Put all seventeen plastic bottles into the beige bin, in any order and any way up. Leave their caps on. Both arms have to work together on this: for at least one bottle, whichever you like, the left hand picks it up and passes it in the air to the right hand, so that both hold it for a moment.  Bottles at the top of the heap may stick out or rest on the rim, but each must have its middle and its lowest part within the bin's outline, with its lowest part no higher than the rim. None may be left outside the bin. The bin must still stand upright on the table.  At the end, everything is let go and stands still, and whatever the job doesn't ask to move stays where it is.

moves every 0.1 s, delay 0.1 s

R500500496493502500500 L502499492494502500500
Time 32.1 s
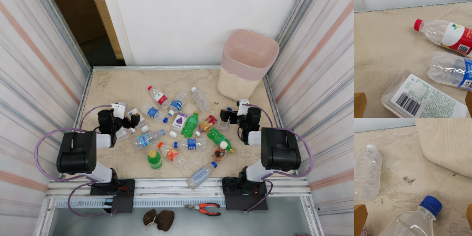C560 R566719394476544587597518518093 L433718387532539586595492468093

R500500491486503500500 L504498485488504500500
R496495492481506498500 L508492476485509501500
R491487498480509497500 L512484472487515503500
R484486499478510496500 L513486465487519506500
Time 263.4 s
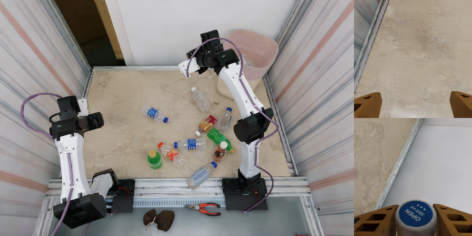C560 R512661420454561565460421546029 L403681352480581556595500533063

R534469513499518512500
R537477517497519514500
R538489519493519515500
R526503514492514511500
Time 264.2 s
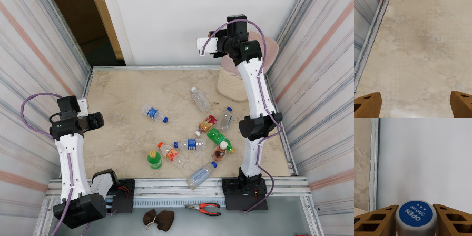C560 R532641429463546581498413549029 L403681352480581556595500533063

R527524524489514514500
R519525521490511512500
R524525525491512514500
R527526527491513516500
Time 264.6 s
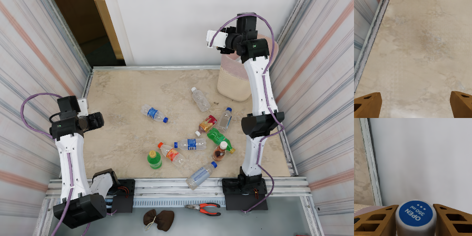C560 R542641433469545584515416551029 L403681352480581556595500533063

R519524524492510513500
R523528528492512514500
R523529530493514516500
R529529530492516519500
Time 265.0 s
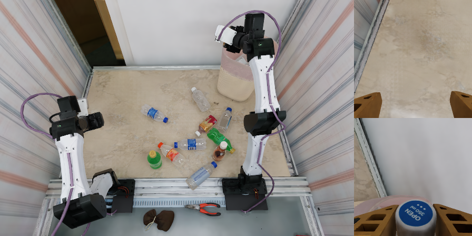C560 R551643438474546585534422552029 L403681352480581556595500533063

R534532532492518520500
R535539532490518521500
R532541531490518521500
R530541530491518521500
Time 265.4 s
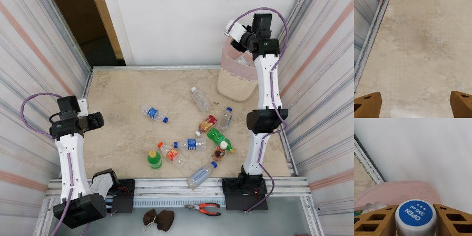C560 R562646443482546587555432548029 L403681352480581556595500533063

R530540529491518521500
R530541529492519521500
R531543529492520521500
R528544527492521521500
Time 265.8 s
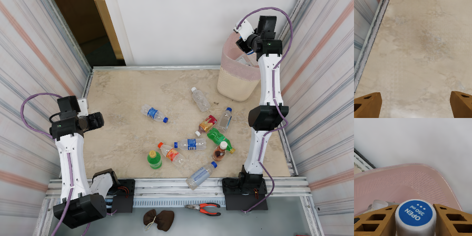C560 R572653449488549586575447541029 L403681352480581556595500533063

R526546526491521520500
R524553524489522519500
R523559522487521518500
R518552515488517513500
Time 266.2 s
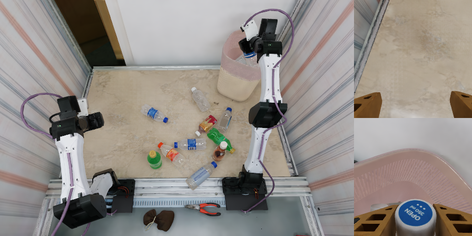C560 R578661454492552585590466529029 L403681352480581556595500533063

R519555511487515511500
R520560507485515509500
R519559507486513508500
R520567507484513506500
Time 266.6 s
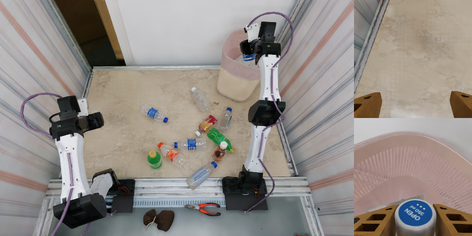C560 R583669457497557582596480518029 L403681352480581556595500533063

R519569507484512506500
R517570505484510505500
R516567503484509504500
R513562500485508503500
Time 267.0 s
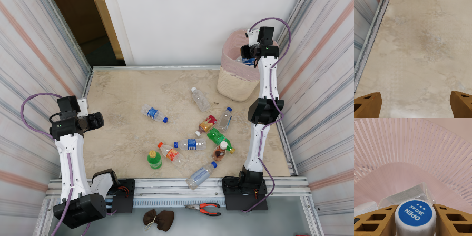C560 R587680459499563578598486513029 L403681352480581556595500533063

R510561498485507502500
R507552497487505501523
R506546497488504500523
R506539497490504500514
